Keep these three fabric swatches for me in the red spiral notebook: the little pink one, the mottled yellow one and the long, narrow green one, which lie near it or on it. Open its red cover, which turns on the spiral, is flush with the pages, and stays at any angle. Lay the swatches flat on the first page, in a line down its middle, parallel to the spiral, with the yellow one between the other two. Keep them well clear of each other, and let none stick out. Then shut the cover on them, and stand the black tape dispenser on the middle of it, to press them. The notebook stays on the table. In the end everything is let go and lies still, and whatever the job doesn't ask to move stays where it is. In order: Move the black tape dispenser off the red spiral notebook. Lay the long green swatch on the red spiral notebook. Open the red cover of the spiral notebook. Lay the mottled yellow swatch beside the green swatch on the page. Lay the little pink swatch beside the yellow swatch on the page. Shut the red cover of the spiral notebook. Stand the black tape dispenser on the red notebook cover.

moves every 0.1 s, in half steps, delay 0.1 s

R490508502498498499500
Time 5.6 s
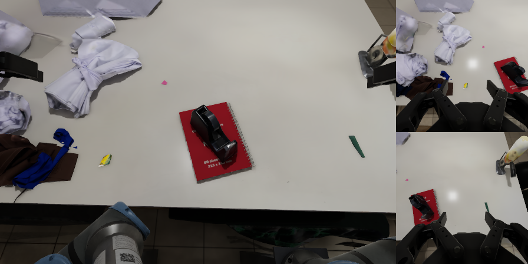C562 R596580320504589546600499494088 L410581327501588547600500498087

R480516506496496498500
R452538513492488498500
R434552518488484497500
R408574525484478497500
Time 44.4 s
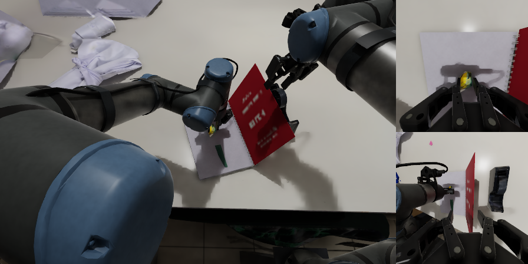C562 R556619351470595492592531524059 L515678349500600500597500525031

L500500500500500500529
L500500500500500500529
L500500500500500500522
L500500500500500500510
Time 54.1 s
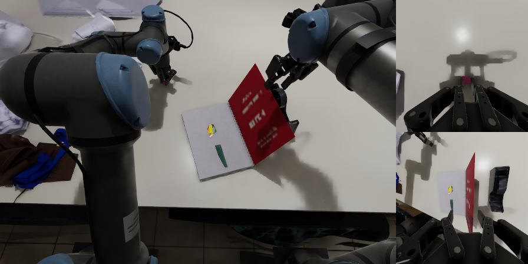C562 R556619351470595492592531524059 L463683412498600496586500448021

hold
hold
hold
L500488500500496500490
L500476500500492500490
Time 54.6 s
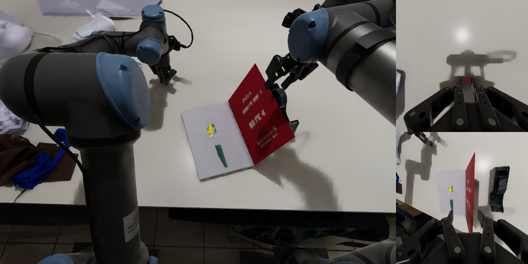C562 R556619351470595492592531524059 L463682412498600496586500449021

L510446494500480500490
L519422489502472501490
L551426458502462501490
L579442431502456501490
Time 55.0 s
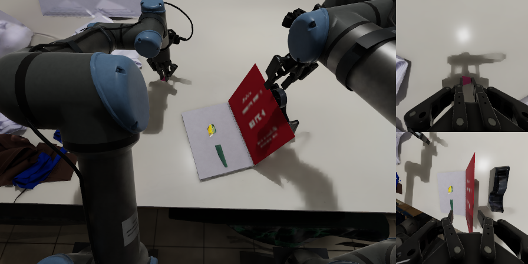C562 R556619351470595492592531524059 L466672410498600496593500463021

L602468407500454500490
L604480406501456498490
L605490404501458498490
L605490404501458498490
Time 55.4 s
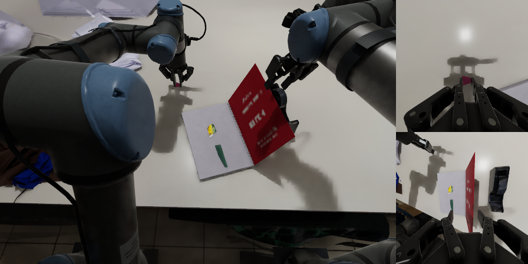C562 R556619351470595492592531524059 L485668392500600495600500491021

L606490402500458500490
L606492402500458500490
L591516415502464501490
L578538429502468501490
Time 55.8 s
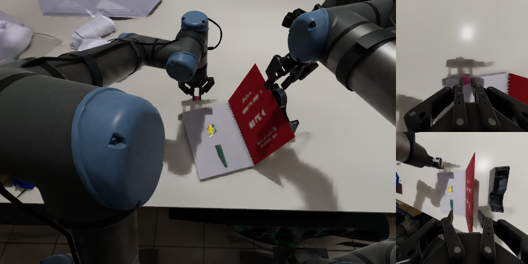C562 R556619351470595492592531524059 L502667377501600495599500514021

L545554457500482500490
L524554478500492500490
L504542495
L504530497
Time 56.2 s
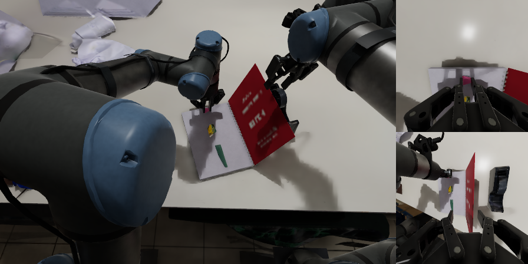C562 R556619351470595492592531524059 L510676369501600496597500525021

L500514500
L500506500
L498500499
hold
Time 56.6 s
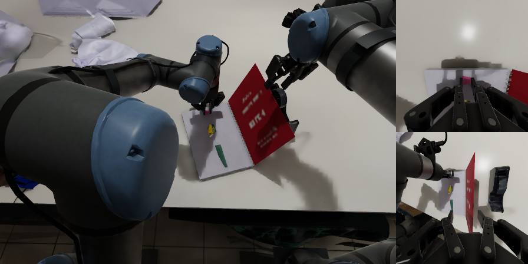C562 R556619351470595492592531524059 L510678369501600496597500525021

L500500500500500500533
L500500500500500500533
L500500500500500500533
L500500500500500500525
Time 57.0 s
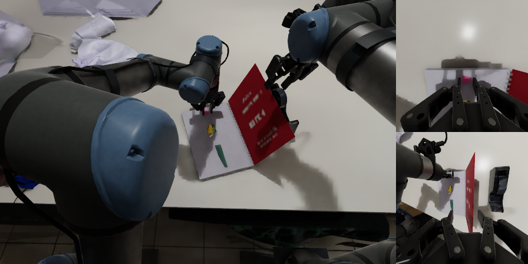C562 R556619351470595492592531524059 L510678369501600496597500525035

L500500500500500500512
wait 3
L500488500
L500476500
L490444493
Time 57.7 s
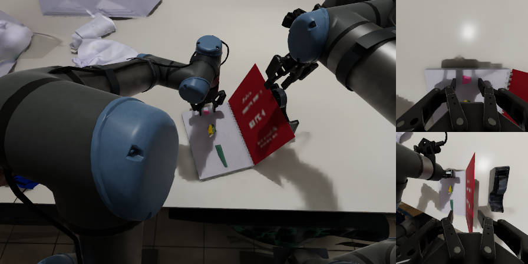C562 R556619351470595492592531524059 L510678369501600496597500525053

L481424489
L446416465
L417428445
L392436429
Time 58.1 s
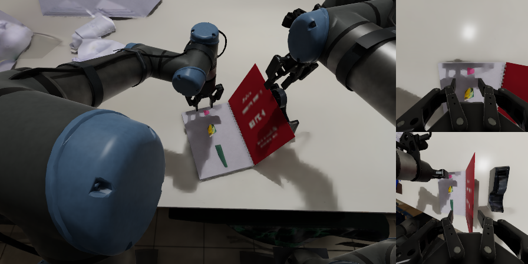C562 R556619351470595492592531524059 L504665365501600496597500525053

L390440428
L387444426
L389444425
L387444425
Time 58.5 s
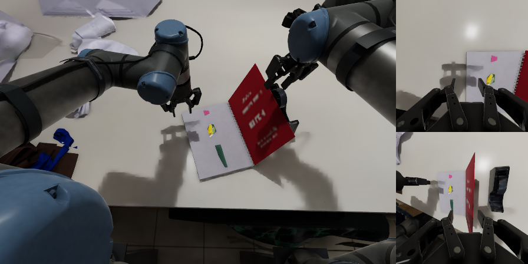C562 R556619351470595492592531524059 L481653350501600496597500525053

L389444425
L388444427
L390446428
L404452437
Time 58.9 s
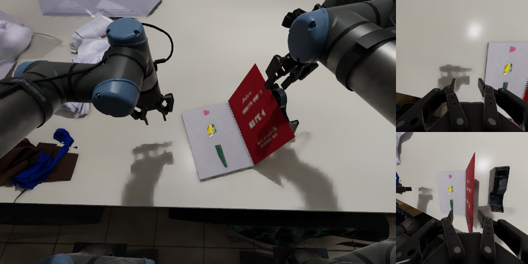C562 R556619351470595492592531524059 L463644338501600496597500525053

L418460444
L445472463
L462482473
L484492488
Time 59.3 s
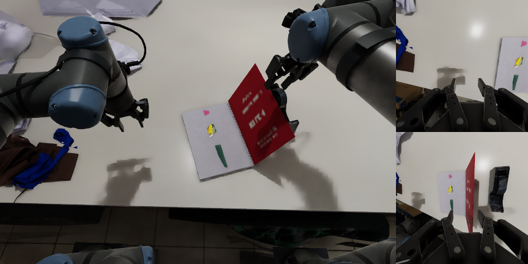C562 R556619351470595492592531524059 L450638329501600496597500525053

L494498495
hold
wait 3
R500514500
R500526500
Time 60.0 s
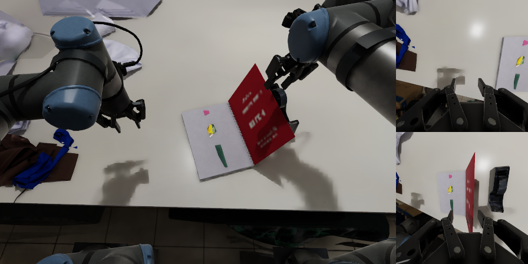C562 R556620351470595492592531524059 L448637328501600496597500525053

R500556500
R500576500
R485568495499498497500
R471544491
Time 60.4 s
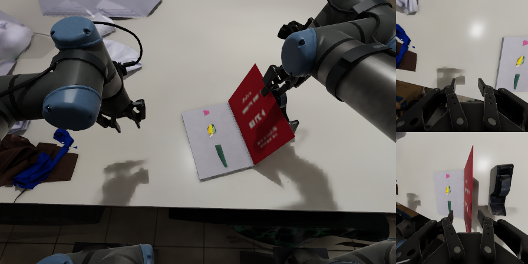C562 R556631351470595492592531524059 L448637328501600496597500525053

R443508484
R428490479
R402478473
R388484469
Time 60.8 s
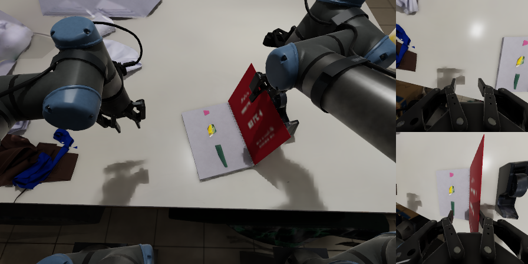C562 R545631348471595492592530524059 L448637328501600496597500525053

R376500468
R374512467
R376532468
R379546467
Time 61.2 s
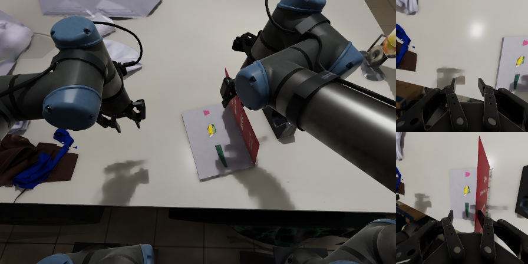C562 R523631342471595492592530524059 L448637328501600496597500525053

R387568468
R395578470
R408596474
R416602476
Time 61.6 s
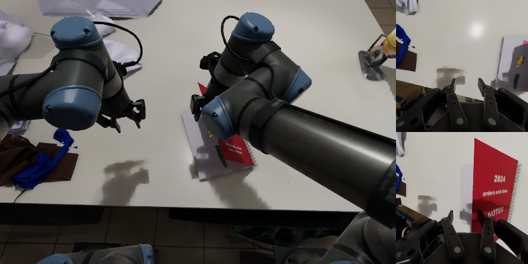C562 R501645336471595492592530524059 L448637328501600496597500525053

R435604483
R450598485
R469586490
R477576492
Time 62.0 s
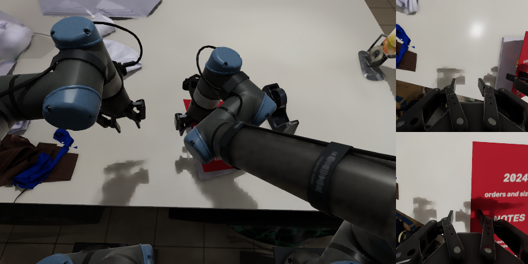C562 R491661334471595492592530524059 L448637328501600496597500525053

R488560497
R491550496
R496536498
R497528496
